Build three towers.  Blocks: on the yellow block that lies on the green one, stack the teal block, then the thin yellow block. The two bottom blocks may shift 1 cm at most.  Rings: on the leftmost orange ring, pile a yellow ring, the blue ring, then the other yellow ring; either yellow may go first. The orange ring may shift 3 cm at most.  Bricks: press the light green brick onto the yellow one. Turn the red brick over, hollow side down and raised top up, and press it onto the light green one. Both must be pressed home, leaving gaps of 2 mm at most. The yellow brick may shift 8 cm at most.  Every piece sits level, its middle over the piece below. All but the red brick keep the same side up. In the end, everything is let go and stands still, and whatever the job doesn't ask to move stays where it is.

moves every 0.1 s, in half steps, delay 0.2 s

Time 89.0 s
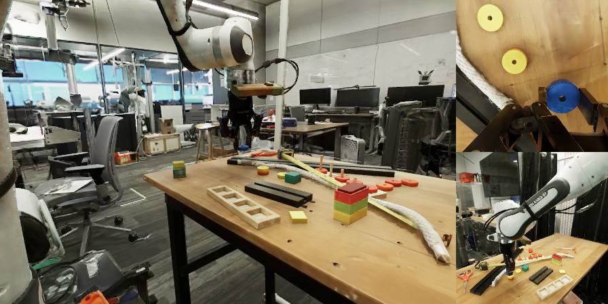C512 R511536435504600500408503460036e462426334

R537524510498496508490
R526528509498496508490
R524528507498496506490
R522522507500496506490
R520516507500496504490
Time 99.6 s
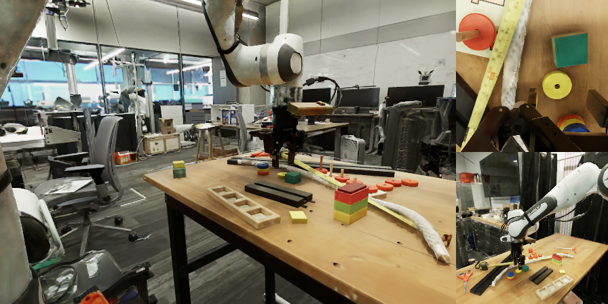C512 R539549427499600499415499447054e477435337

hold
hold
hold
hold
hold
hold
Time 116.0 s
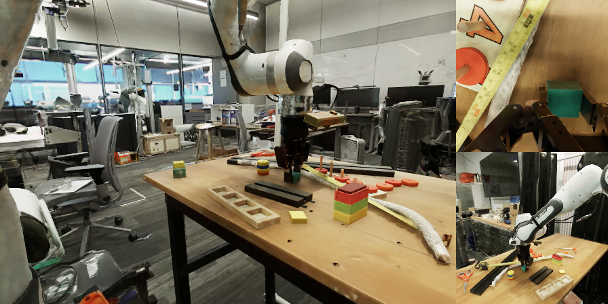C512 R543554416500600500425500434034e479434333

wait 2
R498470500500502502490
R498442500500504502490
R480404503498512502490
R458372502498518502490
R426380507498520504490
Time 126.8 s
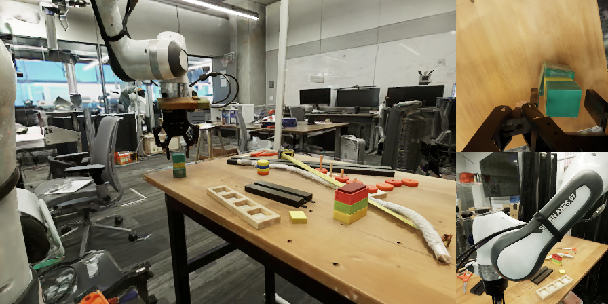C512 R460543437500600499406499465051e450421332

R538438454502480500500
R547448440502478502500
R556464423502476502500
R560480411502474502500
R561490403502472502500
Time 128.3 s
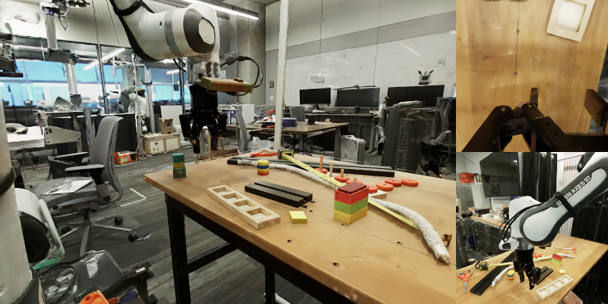C512 R485533412500600496427497432051e443415316

R547494432508480500500
R554496423508476500500
R541496438510482500500
R545496436510482502500
R547496434510478502500
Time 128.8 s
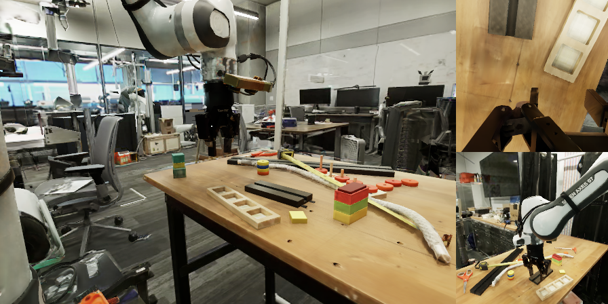C512 R495533401500600495438496422051e442414311

R557496425510476500500
R541496442510482500500
R543496440510482500500
R545498436510478500500
R555498427510474500500
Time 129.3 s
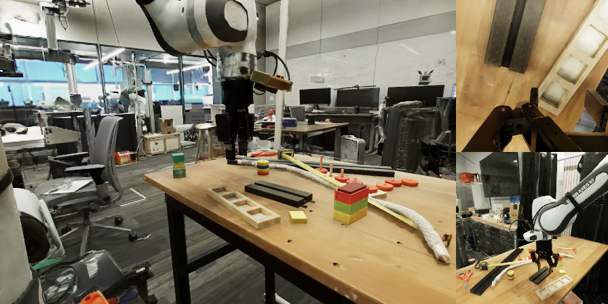C512 R505533390499600496449496414051e441413308

R541498440510482498500
R545500438508482498500
R547504436508478498500
R557506427508474498500
R562520421508472496500
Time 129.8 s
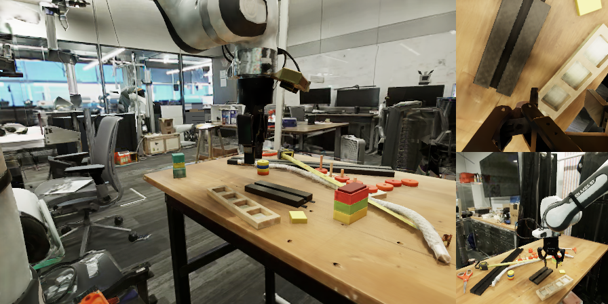C512 R513533380498600496462496408051e442413306

R564532421508472496500
R559540427506472496500
R544536448506478496500
R534542462506482496500
R529544471506484496500
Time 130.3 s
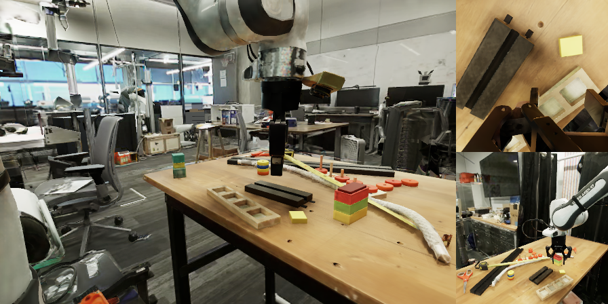C512 R524536367498600498478497403051e444413305

R525544473504484496500
R523540473504486496500
R521534477504490496500
R519530479506492494500
R517526479506492494500
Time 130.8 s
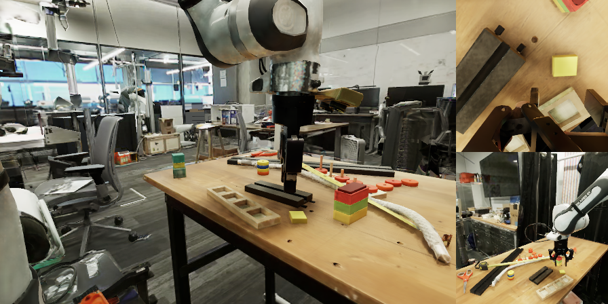C512 R528543363498600498488497401051e448414306

R515524479506492494500
R515522479504494496500
R515520479504494496500
R513516481504496496500
R513512485504498496500
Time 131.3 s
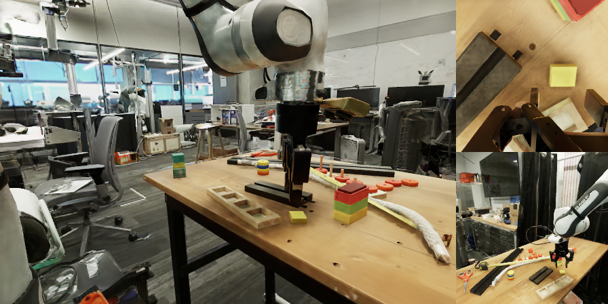C512 R529546362498600498492498400051e450414307

R511508487504498496500
R510506490504500494500
R512506489506500494500
R510506490506500494500
R505506488
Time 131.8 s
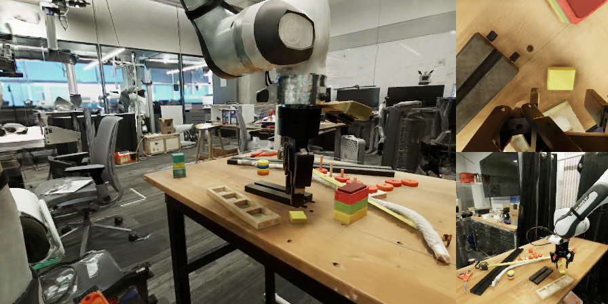C512 R530547361498600498494498400051e451414308

R502504490
R498500496
R496496500
R496494502
R496494502
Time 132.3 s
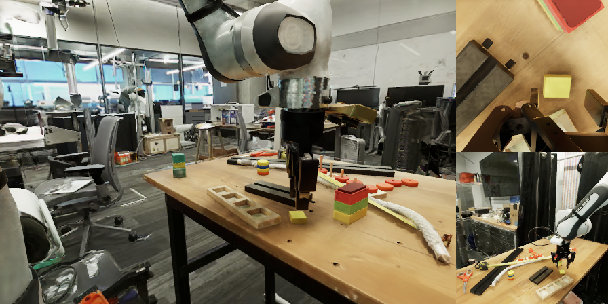C512 R532549359500600499494500400051e451414308

R496494502
R496494502
R496496502
R496498502
R496500502
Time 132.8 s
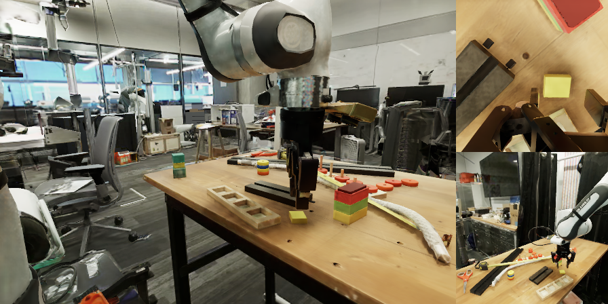C512 R532548359501600500494500400051e451414307

R496500502
R496502502
hold
hold
hold
hold
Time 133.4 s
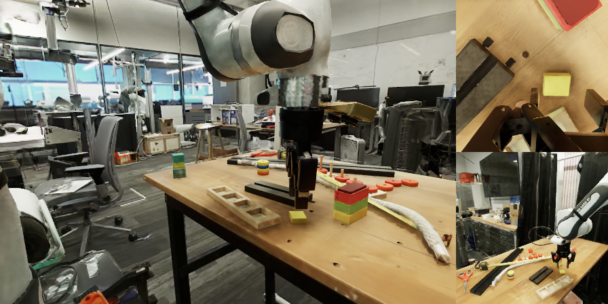C512 R531548359501600500494500400051e451414307

R500516502
R502534500
R502542502
R504546504
R508540506
R508532506
R510522506
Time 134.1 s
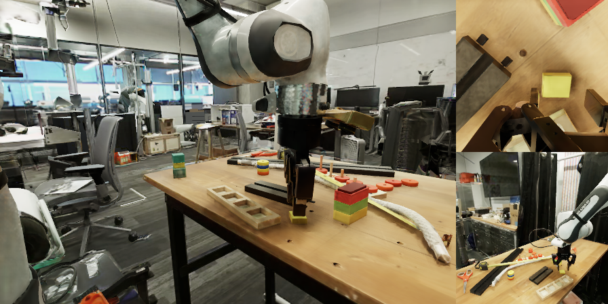C512 R530552359500600500494500400051e452415308

R510516506
R510514506
R510512506
R508514506
R508514506
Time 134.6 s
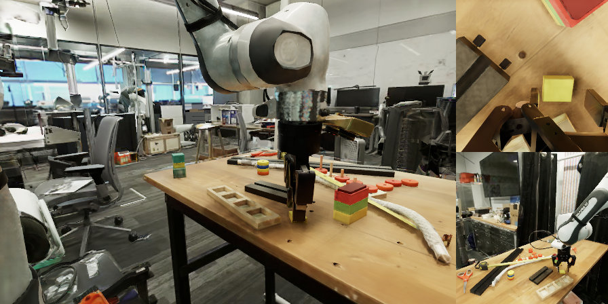C512 R530554359500600500494500400051e454415309

R506510504
R506506504
R504500504498500502460
R504498504500500500460
R502496502500500502460
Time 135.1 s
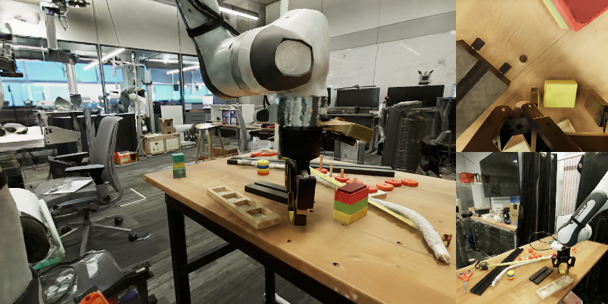C512 R531556359500600500494500400050e455416310

R500498500498500502462
R498498498498500502469
R496500498498500502469
R496500496498500502469
R496498496
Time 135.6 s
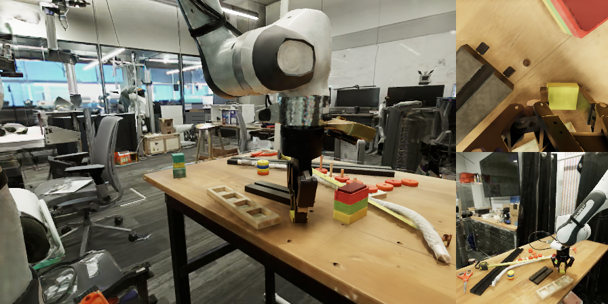C512 R532556360501600500494501400032e456416311

hold
hold
hold
R500470500
R500440500500498500490
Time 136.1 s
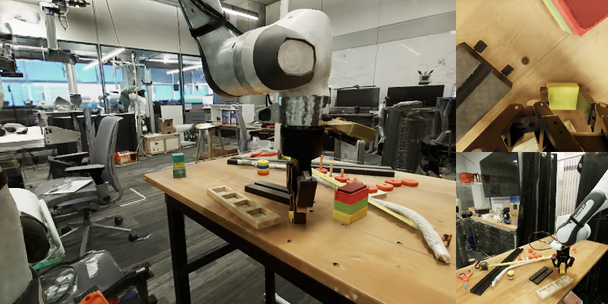C512 R531556360499600500494500400032e455416310

R498398502500492498490
R492362504502488498490
R467352528502486496490
R444356547502484496490
R427398564502486496490
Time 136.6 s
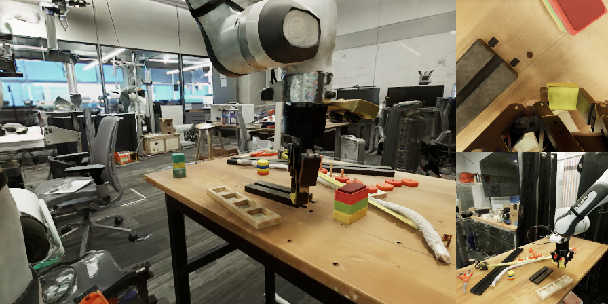C512 R532544361498600499497499400032e450414307

R421440568500488498490
R423472566500492498490
R442492549
R446498549500498500490
R444500551502498500490
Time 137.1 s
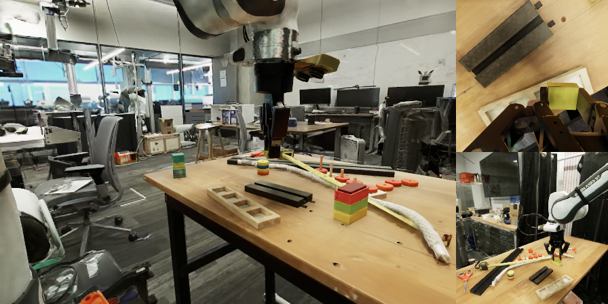C512 R520527373500600499508499400032e439413302

R437498559502498500490
R446498551
R446498553502500500490
R447498557502498500490
R441498565502498498490
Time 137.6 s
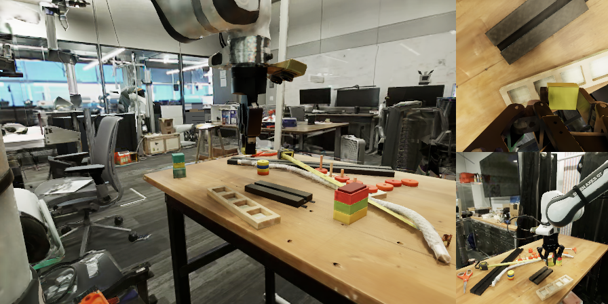C512 R509528384500600499513499401032e438413303

R453500556500498498490
R451502560500498500490
R451504564500498500490
R445504571500498500490
R455504560
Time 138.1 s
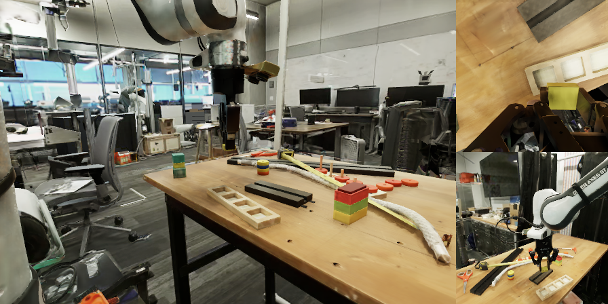C512 R499527394500600500518500402032e437413304

R451504562500498502490
R451504564500498502490
R445504571500496502490
R453504560
R451504562500498500490
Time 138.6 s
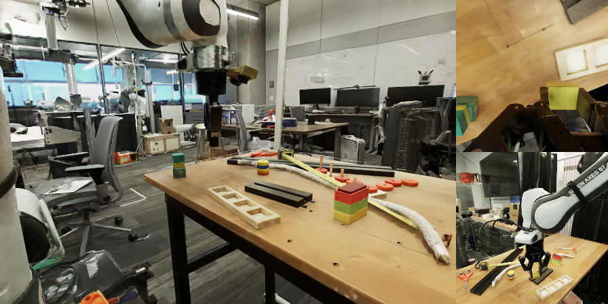C512 R489527405500600500522500403032e438413308

R449504564500498500490
R445504573500498500490
R457504560
R457506562498498498490
R457508564498496498490
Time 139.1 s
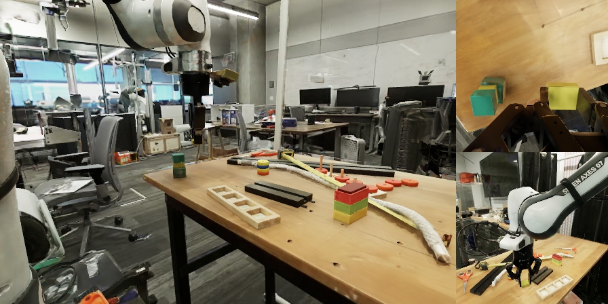C512 R477527416499600501527501404032e440414313

R455508570498496496490
R463508562
R471514555498498496490
R478520547498498496490
R484522541
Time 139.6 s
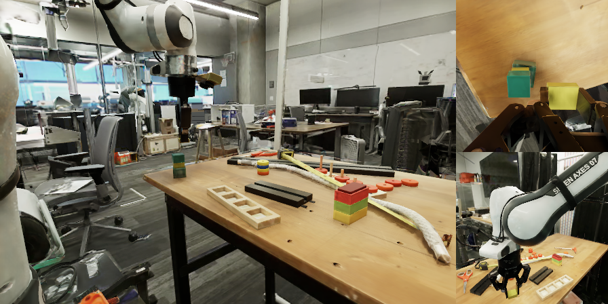C512 R467527427498600501531501405032e442416320

R488520535498498496490
R490518533
R493514528
R497512524500500494490
R497512522500500494490
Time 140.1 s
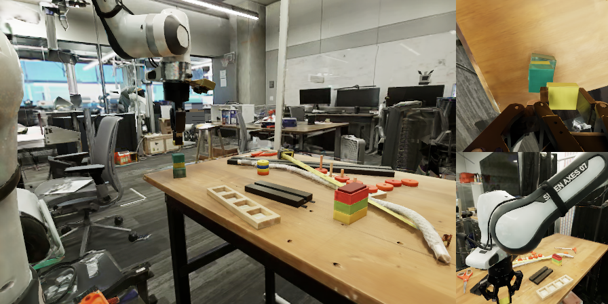C512 R462530433497600500534501406032e445417325

R497510522500502494490
R497510522502502494490
R501508520502502494490
R505508516502502494490
R507506514502502494490
